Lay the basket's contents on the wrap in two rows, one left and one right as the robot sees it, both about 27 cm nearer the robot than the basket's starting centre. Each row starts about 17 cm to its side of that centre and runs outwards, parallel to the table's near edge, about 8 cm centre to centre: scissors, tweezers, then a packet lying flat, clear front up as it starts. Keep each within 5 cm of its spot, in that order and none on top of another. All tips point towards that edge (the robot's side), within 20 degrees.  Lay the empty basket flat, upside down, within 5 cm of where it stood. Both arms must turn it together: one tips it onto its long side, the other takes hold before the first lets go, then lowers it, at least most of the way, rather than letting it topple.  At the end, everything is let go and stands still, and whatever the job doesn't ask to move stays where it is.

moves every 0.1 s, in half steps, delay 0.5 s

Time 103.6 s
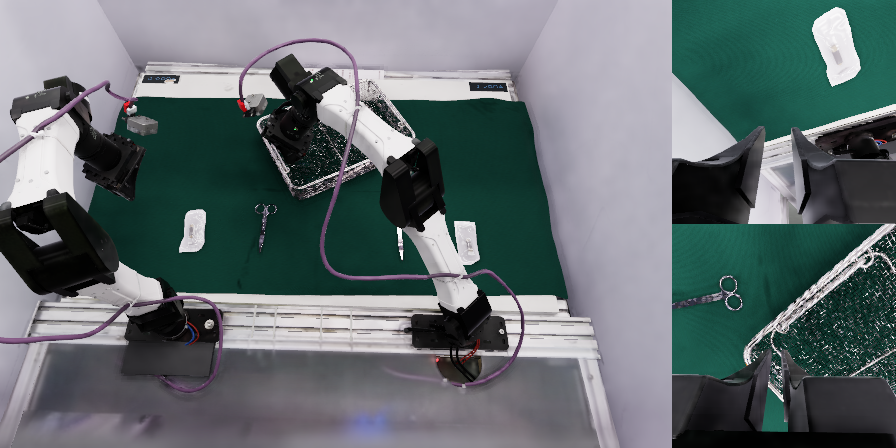C563 R480690390448585506527509596010 L399681360508598517591500459028

R497436554491552537500
R497436554491552537500
R499438553489550538500
R498436556489550538500
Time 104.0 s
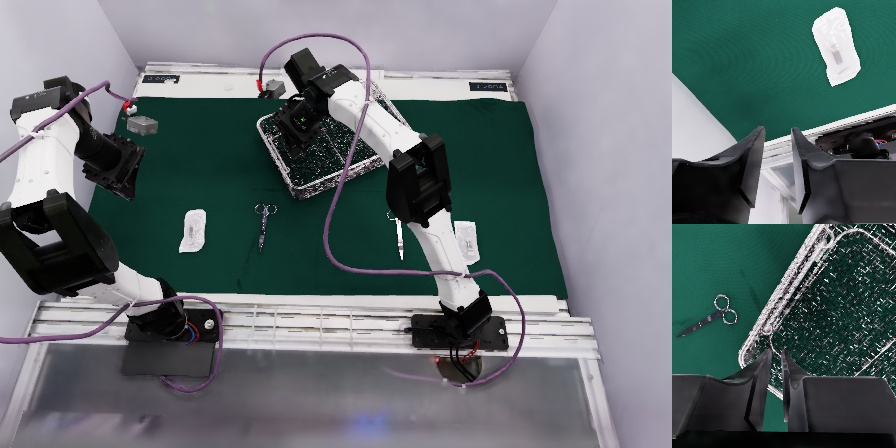C563 R483691395445582511549522584010 L399681360508598517591500459028

R495446555488548536490
R492456553485548536490
R477488539485538529500
R464522526485526521500
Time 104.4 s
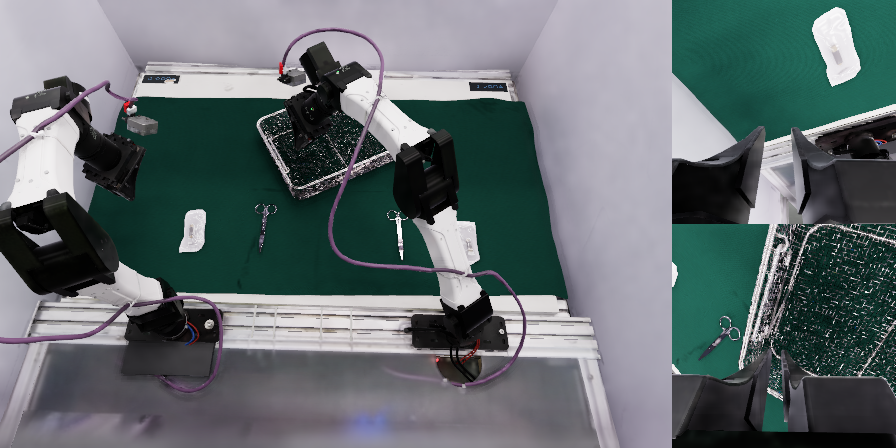C563 R486690401441579517567535566010 L399681360508598517591500459028

R463522517492514517500
R459544510495506510500
R457552504494500506500
R454552499498496504500
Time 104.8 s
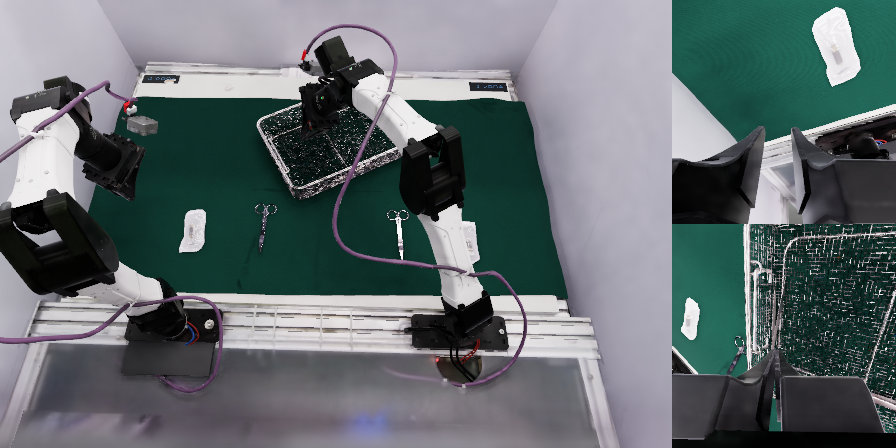C563 R488689407438575523576549544000 L399681360508598517591500459028

R458538501500496504500
R460522504504496507500
R464504511508498509500
R467498515511498510500
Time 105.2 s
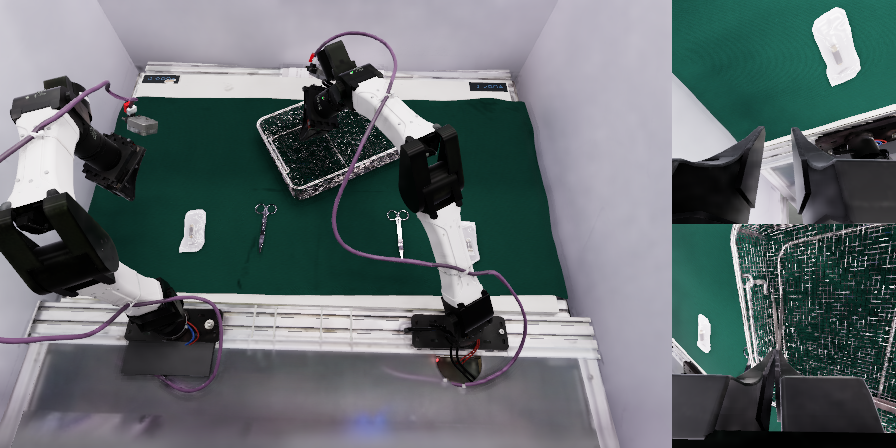C563 R486693408438575523577555532000 L399681360508598517591500459028

R465500516510498508500
R464502514508496509500
R464502514508496509500
R467500512508496509500
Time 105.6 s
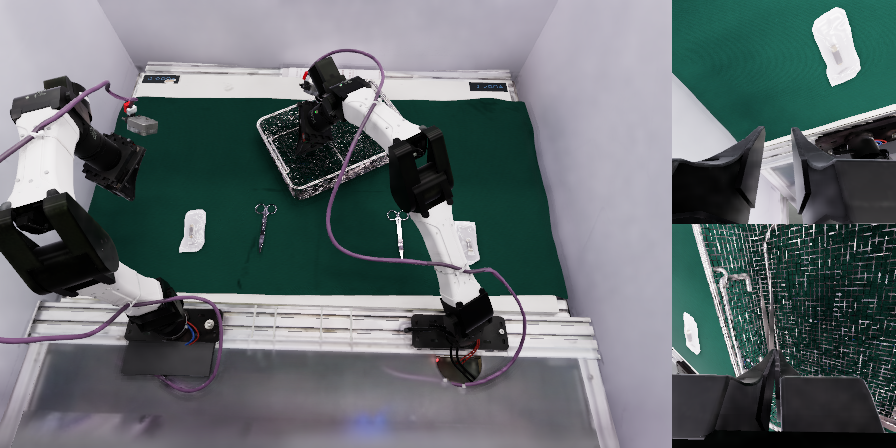C563 R484703405440578516579554530000 L399681360508598517591500459028

R468498509508498509500
R470492510508498509500
R470488512510498508500
R473486513511498510500
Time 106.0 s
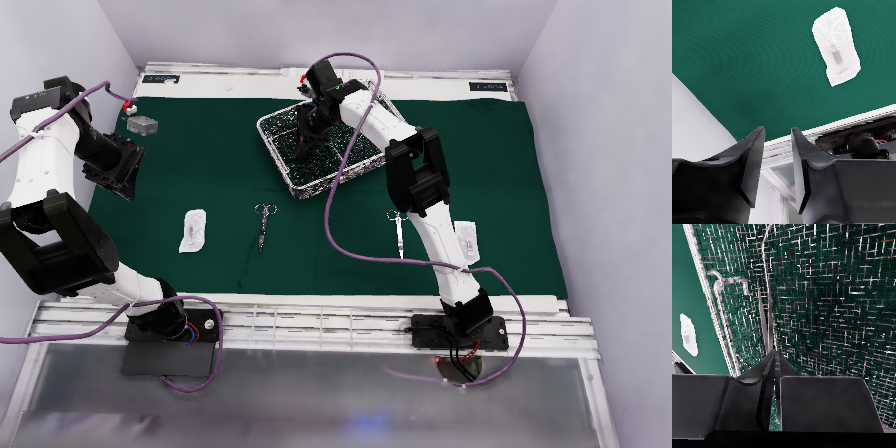C563 R482706405440578515578554530000 L399681360508598517591500459028

R474486515511498510500
R475484514510498508500
R477484515510498508500
R478484514510498508500
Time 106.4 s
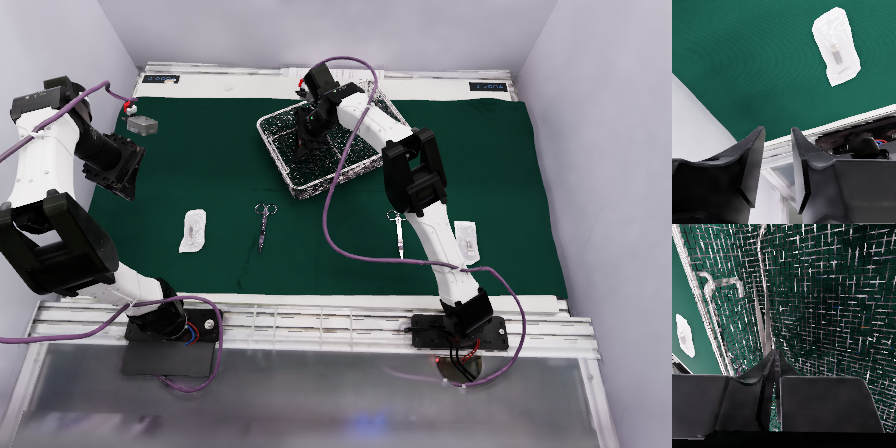C563 R481708405440579514579554530000 L399681360508598517591500459028

R483486511507500507500
R489490509506500506500
R496494505
hold
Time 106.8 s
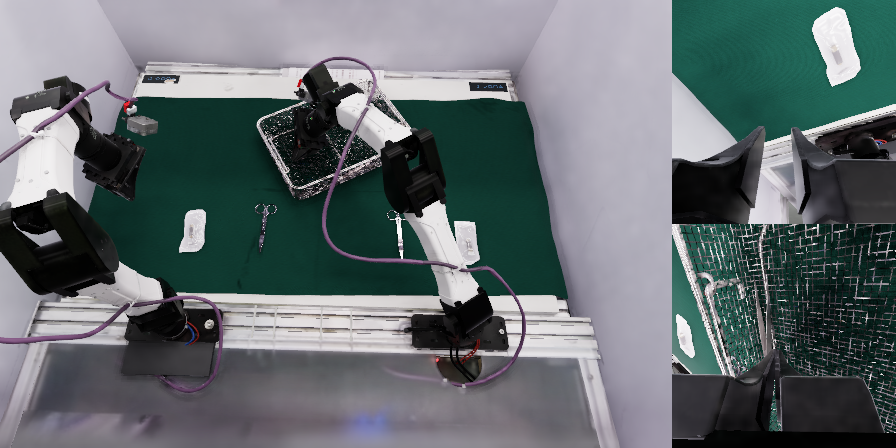C563 R480708405440579514578554530000 L399681360508598517591500459028

hold
R504502495
R504502495
R504502495
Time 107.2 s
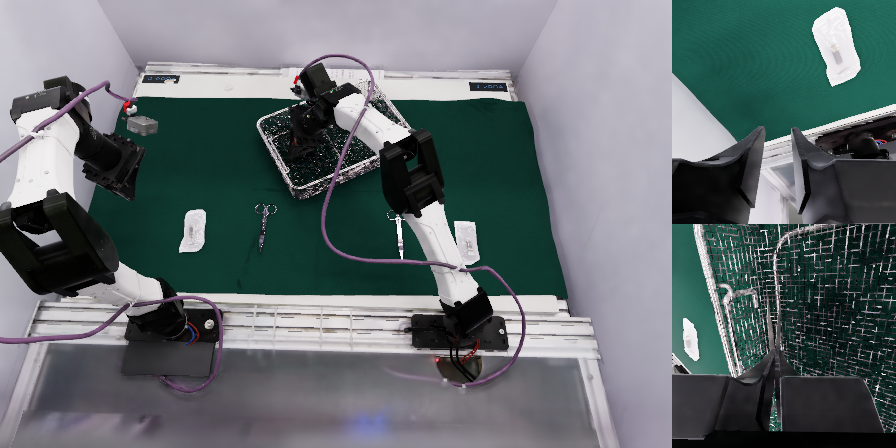C563 R478707407437576517576556533000 L399681360508598517591500459028

R505500497
R505500497
R503498498
R503496498
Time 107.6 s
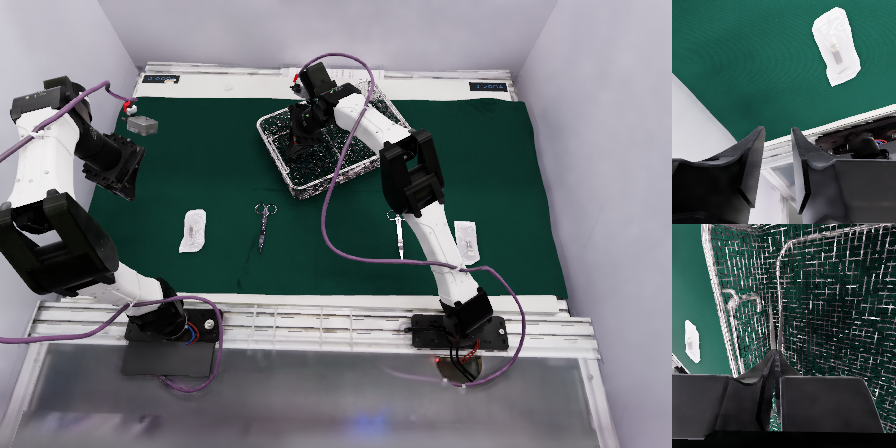C563 R477706407437575517576556533000 L399681360508598517591500459028

R502494499
R502494499
R501492502
R501492502
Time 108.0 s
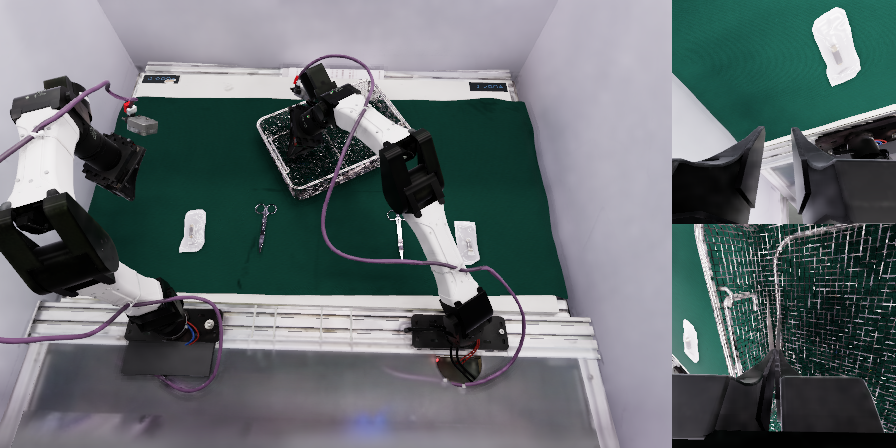C563 R478707407437576517576556533000 L399681360508598517591500459028

R488498493
R474506486
R474506486
R467510483500498500500
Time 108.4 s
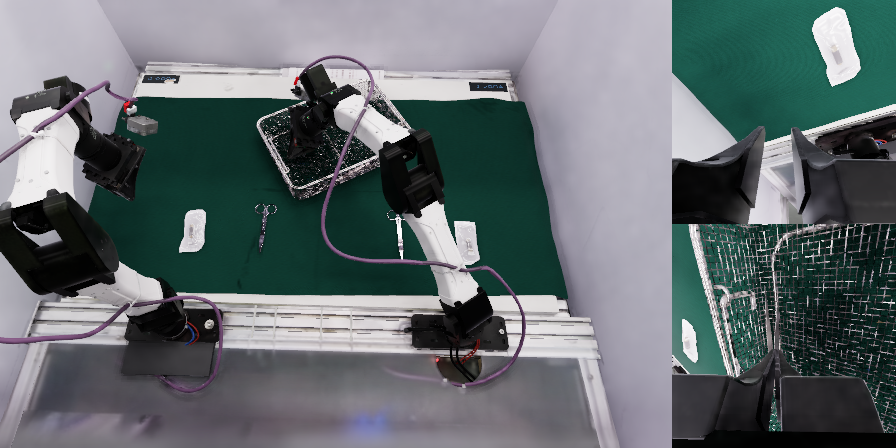C563 R478708407437576517576556533000 L399681360508598517591500459028

R466508488
R471512495
R478512502
R484518508
R489526509
R492530510
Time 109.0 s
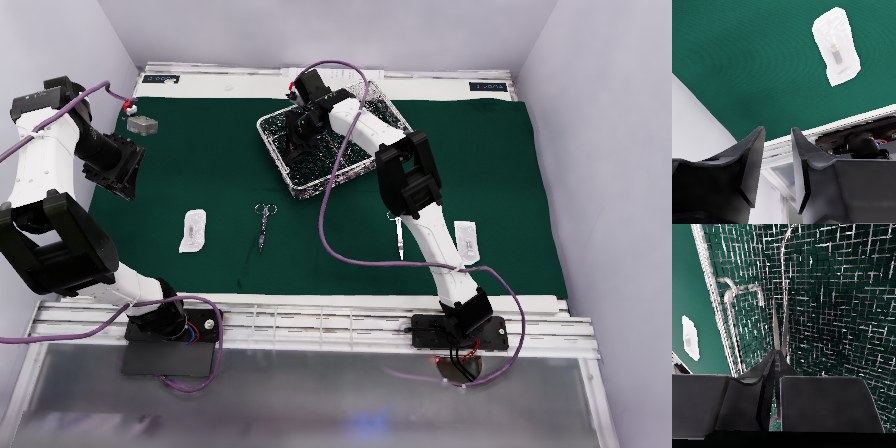C563 R475709403437577514576556533000 L399681360508598517591500459028

R494536509501502497500
R495540508
R495542508
R495542508
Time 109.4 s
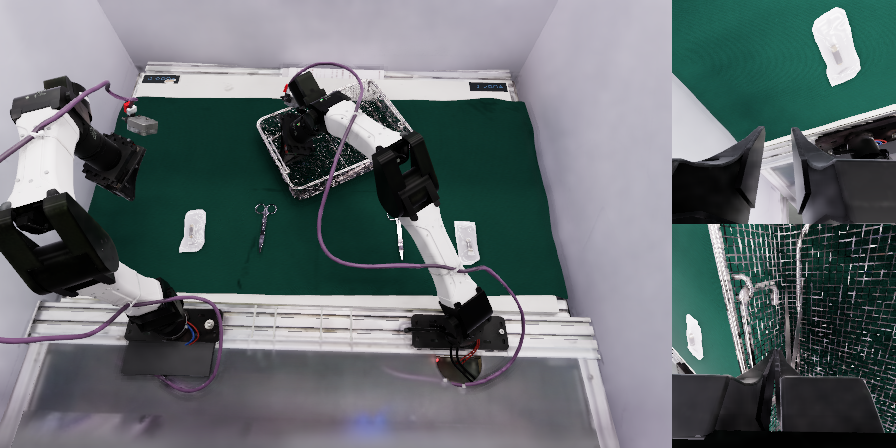C563 R472709401437576514575557533000 L399681360508598517591500459028

R495542508
R495542508
R495542508
R495542508
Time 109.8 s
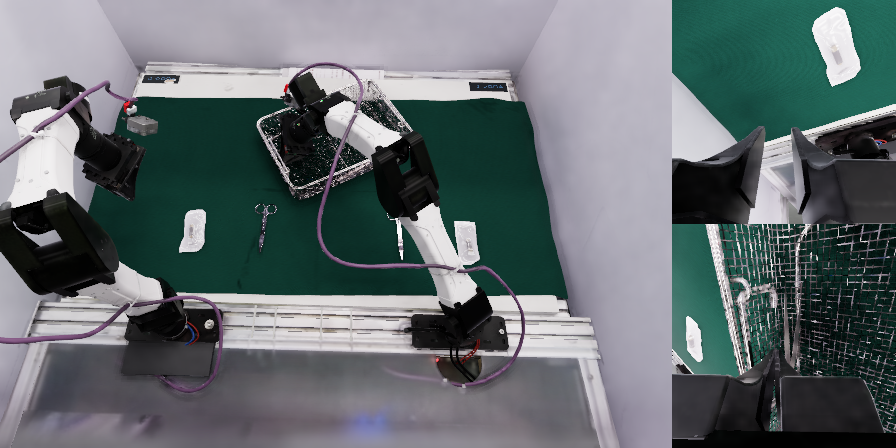C563 R472709402436576514575557533000 L399681360508598517591500459028

R495542508
R496538505
R498522504
R498512501
R498512501
R498512501
R499512498
R500510496
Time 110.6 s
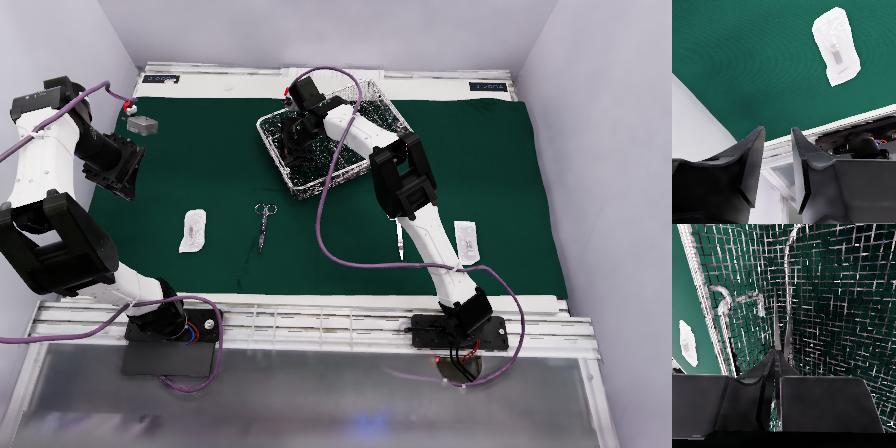C563 R472713403437576514576557533000 L399681360508598517591500459028

R501510494
R501510494
R501510494
R501510494
